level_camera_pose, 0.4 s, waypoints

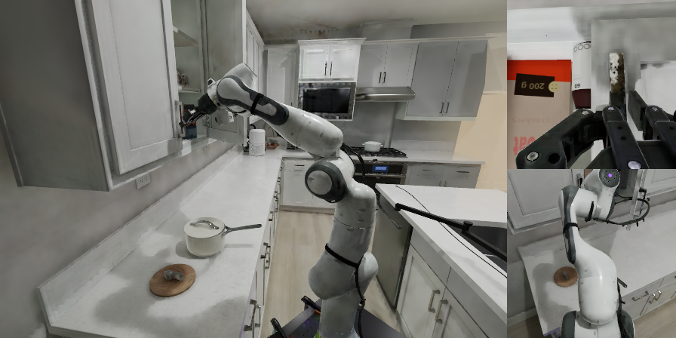R -284 82 960, -79 58 20, -24 0 -97, 13. Camera 723, 0 27 96, 100 0 0
R429520490421558520476500403013

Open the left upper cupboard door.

R456521478427557537455500411000
